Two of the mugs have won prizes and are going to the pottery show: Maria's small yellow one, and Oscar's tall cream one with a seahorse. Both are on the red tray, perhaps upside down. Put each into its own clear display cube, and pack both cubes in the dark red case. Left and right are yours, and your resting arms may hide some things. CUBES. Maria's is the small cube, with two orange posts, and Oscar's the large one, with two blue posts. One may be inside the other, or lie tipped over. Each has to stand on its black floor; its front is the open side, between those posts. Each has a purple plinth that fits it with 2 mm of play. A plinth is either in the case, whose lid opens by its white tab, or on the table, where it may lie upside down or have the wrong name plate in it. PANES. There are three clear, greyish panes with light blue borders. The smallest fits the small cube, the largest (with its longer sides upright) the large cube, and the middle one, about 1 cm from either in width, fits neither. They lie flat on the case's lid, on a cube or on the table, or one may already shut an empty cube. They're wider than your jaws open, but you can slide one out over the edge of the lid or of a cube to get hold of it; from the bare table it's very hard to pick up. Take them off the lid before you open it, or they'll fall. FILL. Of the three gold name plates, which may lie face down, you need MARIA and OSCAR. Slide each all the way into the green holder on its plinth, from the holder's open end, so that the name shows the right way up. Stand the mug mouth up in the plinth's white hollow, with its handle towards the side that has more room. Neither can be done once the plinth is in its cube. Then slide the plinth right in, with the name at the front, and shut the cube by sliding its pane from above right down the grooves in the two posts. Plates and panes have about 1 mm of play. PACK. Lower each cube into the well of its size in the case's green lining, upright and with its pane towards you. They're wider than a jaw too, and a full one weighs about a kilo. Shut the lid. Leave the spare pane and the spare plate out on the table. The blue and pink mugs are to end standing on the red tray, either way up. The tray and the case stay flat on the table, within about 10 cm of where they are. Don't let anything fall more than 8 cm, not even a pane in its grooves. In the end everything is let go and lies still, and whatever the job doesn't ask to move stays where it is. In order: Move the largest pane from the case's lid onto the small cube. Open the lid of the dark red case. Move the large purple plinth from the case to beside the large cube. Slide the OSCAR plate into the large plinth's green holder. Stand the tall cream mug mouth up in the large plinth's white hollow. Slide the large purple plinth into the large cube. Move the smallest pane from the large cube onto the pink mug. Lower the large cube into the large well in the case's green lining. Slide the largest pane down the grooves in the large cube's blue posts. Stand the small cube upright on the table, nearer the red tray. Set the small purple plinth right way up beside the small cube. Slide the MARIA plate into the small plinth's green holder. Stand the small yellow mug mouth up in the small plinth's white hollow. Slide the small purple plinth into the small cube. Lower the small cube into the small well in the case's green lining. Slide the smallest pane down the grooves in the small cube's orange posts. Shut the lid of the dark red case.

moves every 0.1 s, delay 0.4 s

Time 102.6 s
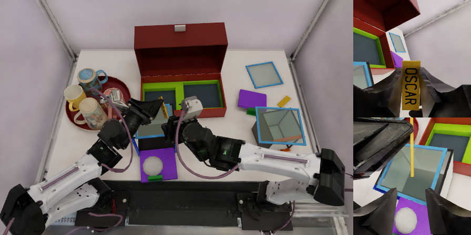C561 R491682347447528580584532544043 L481674367544496590544414475025

R497499510500499496500
R495498513500499497500
R496499511500499497500
R497501507500498497500
R496499507500499498500
R495495510500499500500
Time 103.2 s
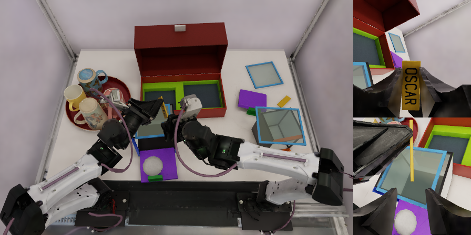C561 R490680350448527581584532544043 L481673367544496590544414475025

R496496508
R498498504
hold
R499500498
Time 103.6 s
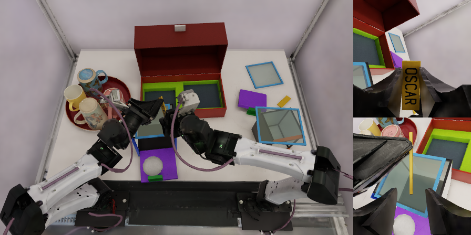C561 R489680352448528581584530544043 L481673367544496590544414475025

R499500499500499500460
R499500499500499500460
R499500499500500500469
hold
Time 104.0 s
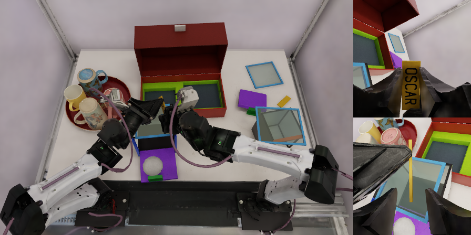C561 R489679354448528581584531544043 L481673367544496590543414475025

hold
hold
hold
hold
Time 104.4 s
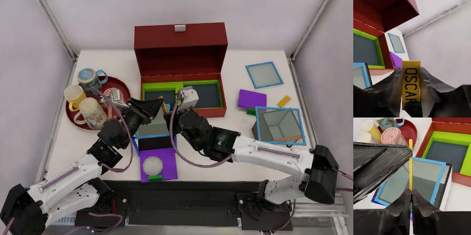C561 R489679354447528580584531545004 L481673368544496590543414475025

hold
hold
L499501500499500500516
L500501500499500500516
L500501500499500500515
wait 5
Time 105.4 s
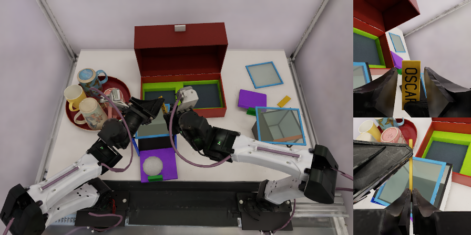C561 R488680354447528580584531544004 L481673368544497590544414475040

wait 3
L494502496499498501500
L488506491498497502500
L483507483498496502500
L482509478498497502500
L486516482496498503500
L489527486494498505500
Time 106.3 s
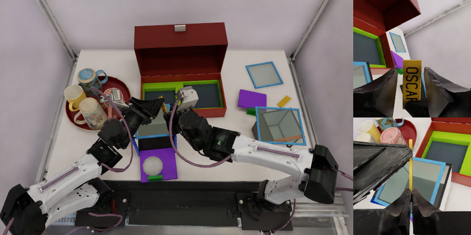C561 R488679354448528581584530544004 L481673367543497590544414476040

L492533490493498507500
L494533489494499507500
L494531491494499507500
L495527494496499506500
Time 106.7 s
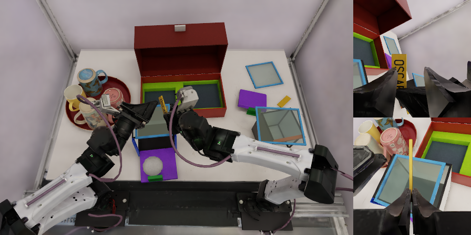C561 R489679354448528581584530544004 L475666360541491591540412473040

L497522495497500505500
L501522495497501505500
L503521494498502504500
L504520493498503504500
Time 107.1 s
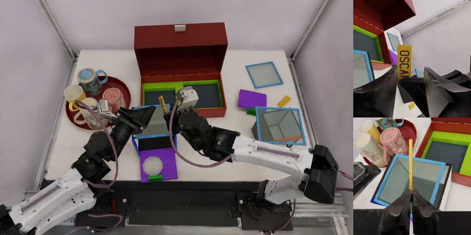C561 R489679354448528581584530544004 L474669357541494591542413476040

L502520495498502504500
L501519498498501504500
L502521500498501505500
L502522501497500505500
